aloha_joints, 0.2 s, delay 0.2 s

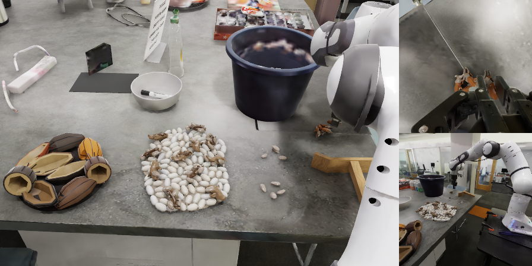R joints -18 38 1 -82 0 121 -75, 692 -213 73, 1 1 -100, -83 55 0, 21. Camera -124 199 717, 76 -1 -65, 0 -100 1
[-0.323, 0.671, 0.024, -1.428, 0.006, 2.109, -1.312, 0.23]

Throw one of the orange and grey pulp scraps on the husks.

[-0.215, 0.318, 0.086, -1.907, 0.011, 2.247, -1.151, 0.00]
